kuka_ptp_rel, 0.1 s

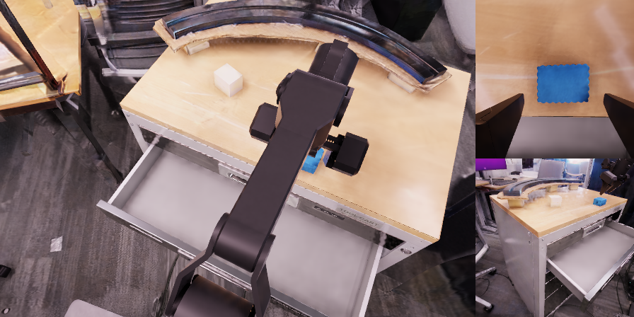R joints 1 112 109 -66 0 -1, 451 6 70, 36 0 -93, 3 -100 1, 74. Camera 107 -30 591, 45 23 -87, 46 -89 0

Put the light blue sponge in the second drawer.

PTP_REL {A1 -0.08, A2 0.42, A3 -1.42, A4 1.78, A5 -0.13, A6 -0.23}
GRIP(76.4)
